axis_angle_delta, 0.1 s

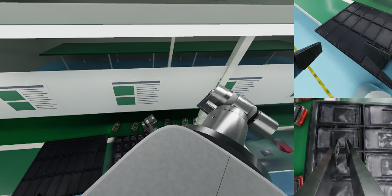R 264 -461 34, -29 -40 -87, -81 59 0, 12. L 548 419 98, 73 0 -69, 2 -100 1, 94. Base. Head -45 41. Camera 41 -41 942, 53 -54 -66, -71 -70 0

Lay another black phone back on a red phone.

right position: -0.1 -0.3 -0.1; rotation: -0.99 -0.08 0.14 0.2; gripper: 1.2
left position: 0.0 0.0 0.0
base: 0.0 0.0 0.0
head: 0.1 0.0
